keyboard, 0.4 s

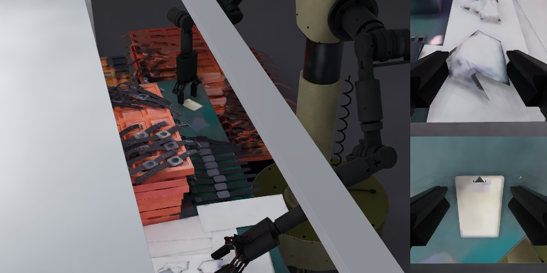R -73 1341 2168, -1 100 0, 69 0 73, 62. L 33 1333 1241, -78 62 -8, -10 0 99, 59. Base. Camera 1364, 0 58 82, 100 0 0

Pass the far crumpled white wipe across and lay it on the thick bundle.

R> f9 z2 L> d1 r4 w3 z17
